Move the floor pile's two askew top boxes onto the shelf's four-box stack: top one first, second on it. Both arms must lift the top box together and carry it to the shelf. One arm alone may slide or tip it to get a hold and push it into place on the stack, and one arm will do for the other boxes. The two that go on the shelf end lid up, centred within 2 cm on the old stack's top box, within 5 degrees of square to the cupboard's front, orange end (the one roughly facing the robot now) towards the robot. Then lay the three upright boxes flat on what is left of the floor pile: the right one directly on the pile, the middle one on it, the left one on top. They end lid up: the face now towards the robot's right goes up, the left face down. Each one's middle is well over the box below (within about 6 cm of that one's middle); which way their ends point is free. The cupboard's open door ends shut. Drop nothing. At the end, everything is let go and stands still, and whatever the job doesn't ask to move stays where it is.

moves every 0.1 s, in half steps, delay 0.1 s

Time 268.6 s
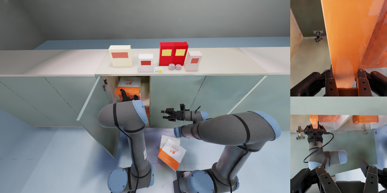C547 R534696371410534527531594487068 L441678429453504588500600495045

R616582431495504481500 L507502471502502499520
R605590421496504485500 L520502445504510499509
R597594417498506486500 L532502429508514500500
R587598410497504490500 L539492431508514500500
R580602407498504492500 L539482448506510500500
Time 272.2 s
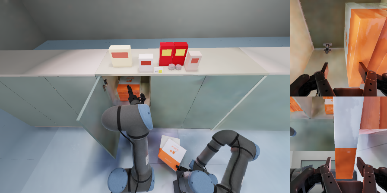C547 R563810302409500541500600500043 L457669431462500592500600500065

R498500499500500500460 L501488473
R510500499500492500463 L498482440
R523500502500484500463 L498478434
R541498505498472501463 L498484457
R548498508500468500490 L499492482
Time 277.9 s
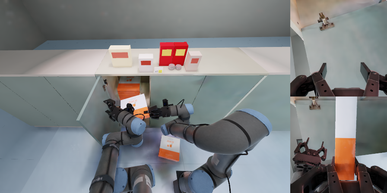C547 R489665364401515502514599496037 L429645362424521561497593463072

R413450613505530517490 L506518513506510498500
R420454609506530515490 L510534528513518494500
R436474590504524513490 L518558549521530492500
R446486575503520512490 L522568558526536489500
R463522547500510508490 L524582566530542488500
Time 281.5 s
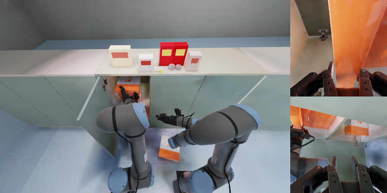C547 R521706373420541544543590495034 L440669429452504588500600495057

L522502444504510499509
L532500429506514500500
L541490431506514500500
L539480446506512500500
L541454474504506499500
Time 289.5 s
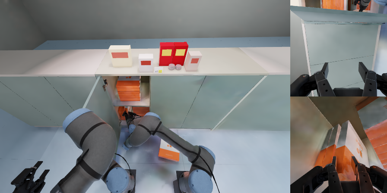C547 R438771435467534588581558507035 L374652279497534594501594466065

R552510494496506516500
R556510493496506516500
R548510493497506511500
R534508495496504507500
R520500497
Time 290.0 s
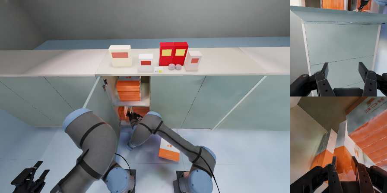C547 R448772434467532589574567503035 L374652279497534594501594466065

R516492498499500502500
R495488504496502493510
R476486511495504483510
R461484515492508471522
R456482514491508469514
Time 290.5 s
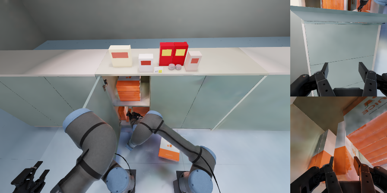C547 R447771435473539588580560498045 L374652279497534594501594466065

R469484509495504481512
R485488504498502492500
R496494499
R498496501
R496492499
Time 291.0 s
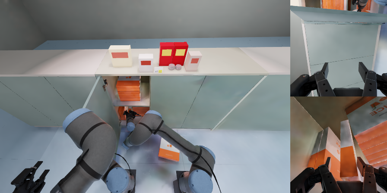C547 R444770436479543588585552495058 L374652279497534594501594466065

R496494501
R496494501
hold
hold
hold
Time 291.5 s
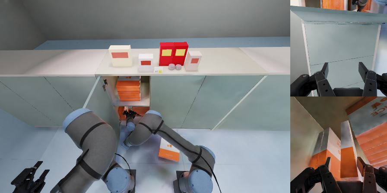C547 R444769436479543588585553495058 L374652279497534594501594466065

R499510498498502486500
R501522498494504472500
R501530498493506458500
R502532499492506455500
R503532497494504464490
R505532496496502476490
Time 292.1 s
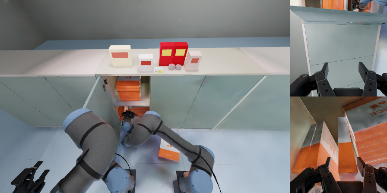C547 R444776436495551586596527489057 L374652279497534594501594466065

R506522498499502490460
R504516499498502494460
R502506501499500498460
R502506499500500500463
R500492477492494492463
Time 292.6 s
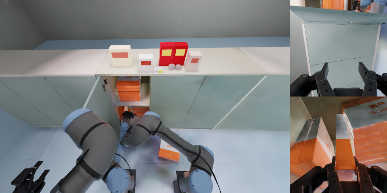C547 R444778436498552586597523489036 L374652279497534594501594466065

R500478456481492484463
R499462421470482475490
R499452407467476472490
R500442402456472477490
R498434411446474484490
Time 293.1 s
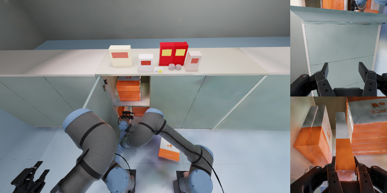C547 R444770419498569572600504499037 L374652279497534594501594466065

R503428420438484492490
R508430423436492495490
R531428409442512487490
R547422394449528479490
R567424382458540470490
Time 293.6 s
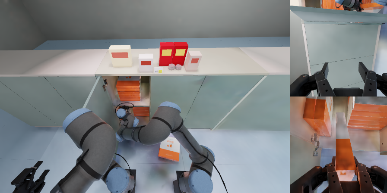C547 R449754398505595532600495499037 L374652279497534594501594466065

R567428384462542469490
R581442386465542464490
R586452391465540462490
R603482401469532455490
R612502409471526448490
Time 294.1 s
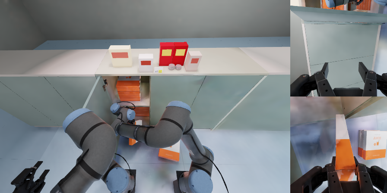C547 R468742372538593497589463474037 L374652279497534594501594466065

R625538428475514440490
R629560440477508440490
R629582458482496441490
R627592465486492442490
R623600472488488443490
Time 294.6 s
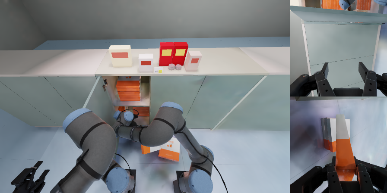C547 R496755359574564482561423480037 L374652279497534594501594466065

R619602473489488445490
R613606475488488447490
R607608475488486449490
R592614472489484453490
R579614472490484457490
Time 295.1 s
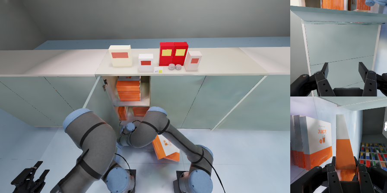C547 R521778354595528487527404492037 L374652279497534594501594466065

R557616474492484463490
R541614476493482467490
R530606479493482473490
R526598480494484477490
R517574487496492485490
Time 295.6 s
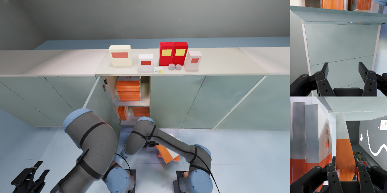C547 R530803348600504499504400499037 L374652279497534594501594466065

R510558493498496492490
R506528498
R506514498
R502504499
R502504499
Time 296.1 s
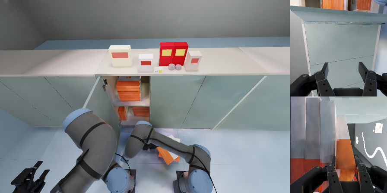C547 R531810348600501501501400500037 L374652279497534594501594466065

hold
hold
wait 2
R500500500500500500521
R498498501500500500521
R484498500500500500521
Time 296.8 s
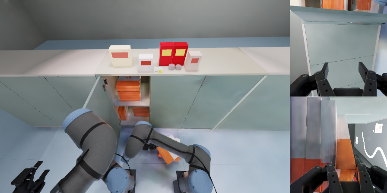C547 R531810347600501501501400500043 L374652279497534594501594466065

R467498501500500500514
R437500499
R420500497
R413492501500498508500
R421486507500496515500
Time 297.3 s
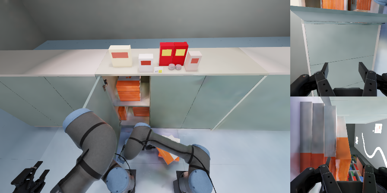C547 R518810348600501501501400500057 L374652279497534594501594466065

R447468519501490533500
R462456529503486547500
R474436542503480563500
R466430551505478571500
R454420567509474576500
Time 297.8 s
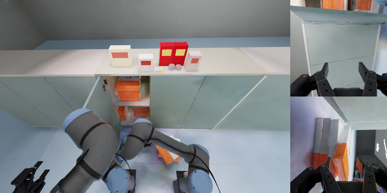C547 R509800354591538513539408501057 L374652279497534594501594466065

R443416578511472578500
R429414594515470577500
R420414601517470576500
R412418609522474573500
R410422610524476570500
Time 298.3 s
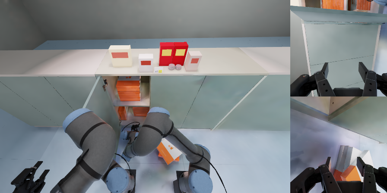C547 R492782375548579537584446507057 L374652279497534594501594466065

R402432612527480569500
R397438609529482569500
R389450608534488571493
R388462606534492571493
R384472607537498573488
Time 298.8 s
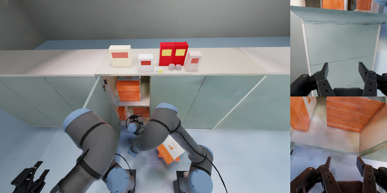C547 R468769400496579561599496512050 L374652279497534594501594466065

R382478605537500573494
R381484601539502574489
R379484602539502574494
R390492603532504564491
R399496607528504555500
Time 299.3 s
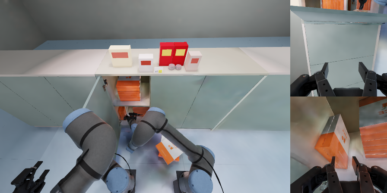C547 R440765424460544580587547518038 L374652279497534594501594466065

R426504601515502531500
R448510591509500516500
R478508556
R492504523
hold
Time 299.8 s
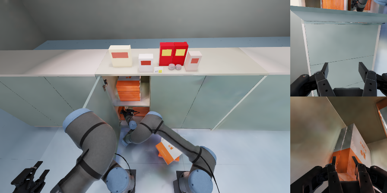C547 R429766440455532584579557521035 L374652279497534594501594466065

hold
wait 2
R499512513
R500528523
R500534521
R502530508
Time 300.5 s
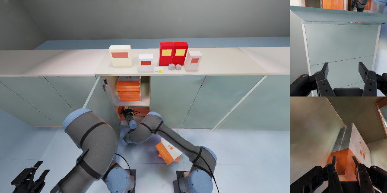C547 R429770443455531584579558521035 L374652279497534594501594466065

R502518501
R504512501
R518506499497504505500
R533506499496506509500
R549510497494508514500
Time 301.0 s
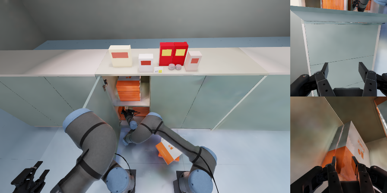C547 R432771443456531584578560519036 L374652279497534594501594466065

R553510498492508515500
R555512497492508515500
R551512498491508513500
R537504498494506510500
R525494499497504505500
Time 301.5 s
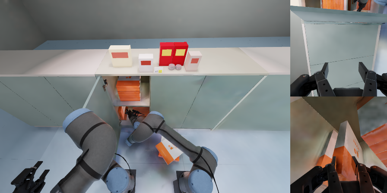C547 R443773442457530585571569511036 L374652279497534594501594466065

R499488502498504492510
R481484507496504485510
R465484508494506477522
R458482507493506475512
R472486506497504482511
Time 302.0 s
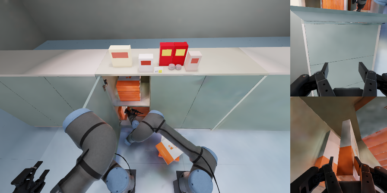C547 R439771443465538585579560506058 L374652279497534594501594466065

R487492504498502492500
hold
hold
R498496501
R498496501
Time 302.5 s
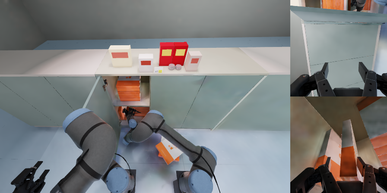C547 R438770444467540585582558504058 L374652279497534594501594466065

R498496501
hold
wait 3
R500512500500502484500
R499524498497506468500
R498532499495508454500
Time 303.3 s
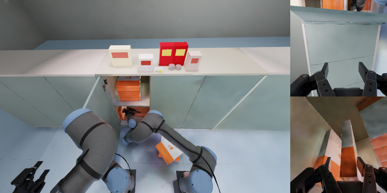C547 R438772444472544585586550503058 L374652279497534594501594466065

R498530499495508454500
R501530498497506466491
R505532496499504480491
R506524498498502492460
R504518499499500496460
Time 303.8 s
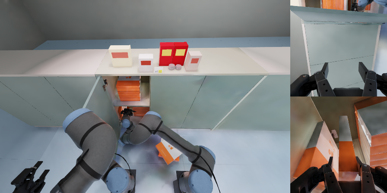C547 R438777443487550585596529498046 L374652279497534594501594466065

R502508499499500498460
R502506499500500500463
R510496475494496493463
R515486448488490487463
R532480412488480478490
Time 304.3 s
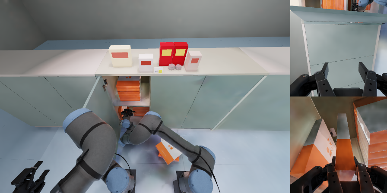C547 R439777439487554583597525499037 L374652279497534594501594466065

R540478398492474477490
R539468387483474476490
R525454389471478477490
R499434407452488482490
R483430422442496485490
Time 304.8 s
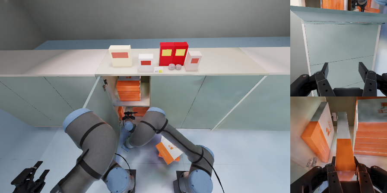C547 R446770415484571569599509514037 L374652279497534594501594466065

R481422433438510486490
R498426432441518483490
R530428427449532479490
R551432424456540475490
R572438422461546471490
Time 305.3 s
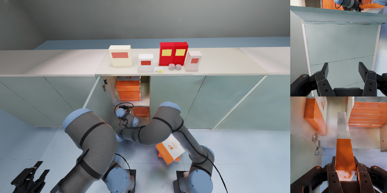C547 R448754399506595531600496494037 L374652279497534594501594466065

R572440424463546473490
R580448428465548472490
R585452431465548470490
R594468435466544466490
R601478437465540462490
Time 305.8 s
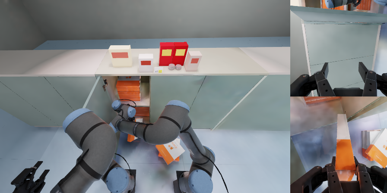C547 R466742381534594496587467464037 L374652279497534594501594466065

R617504443465534456490
R626522444466530451490
R633552455467518447490
R633568463470510444490
R628590475472498445490
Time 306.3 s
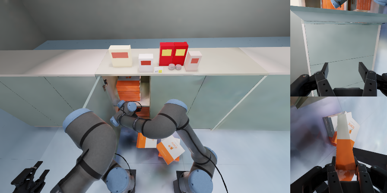C547 R494749370563570465559428463037 L374652279497534594501594466065

R623598480475494447490
R616606483474490451490
R614606483474492451490
R605608483475494455490
R598608485476496459490
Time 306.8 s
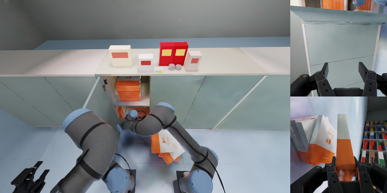C547 R520771366585532459527405482037 L374652279497534594501594466065

R582608488478500465490
R570606491478502467490
R554598493482504472490
R548590493483504476490
R531570493490504486490
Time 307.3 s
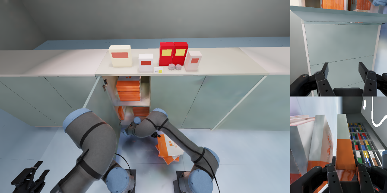C547 R535794364589504455503400497037 L374652279497534594501594466065

R518558497493502491490
R508530498
R504514499
R504502499
hold
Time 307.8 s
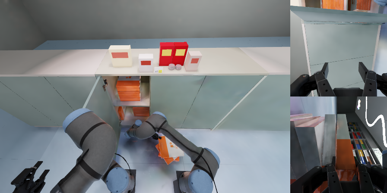C547 R537802363589500454500400500037 L374652279497534594501594466065

hold
R504502499
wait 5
R500500500500500500521
R498498501500500500521
R484498509500500500521
R469498517500500500514
R438500532
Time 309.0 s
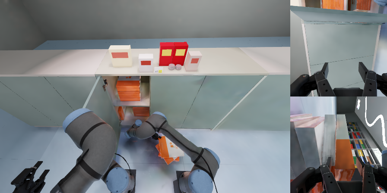C547 R535801365589499454500400500057 L374652279497534594501594466065

R419502539
R416494542503490510500
R429486536506480515500
R451472526510460530500
R461462523513448538500
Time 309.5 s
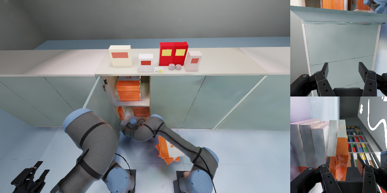C547 R520800373593508464508400498057 L374652279497534594501594466065

R472452518515438548500
R467450522518434549500
R462448521519434553500
R456448522519434555500
R442444531519442561500
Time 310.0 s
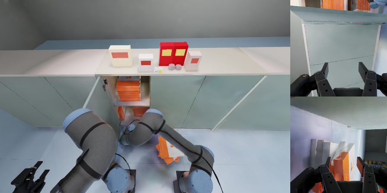C547 R513790377587546516547412499057 L374652279497534594501594466065

R429442536518448566500
R413440545518460572500
R403440548517466576500
R391442555518474580500
R386444561519476582500
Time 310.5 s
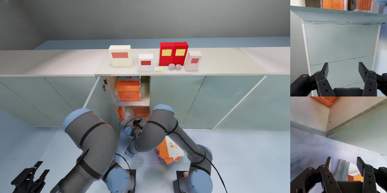C547 R494778387540579547586450510057 L374652279497534594501594466065

R377452573522480581495
R371456581526480580495
R367466589531484576491
R365470589533486574500
R364476594534490571491
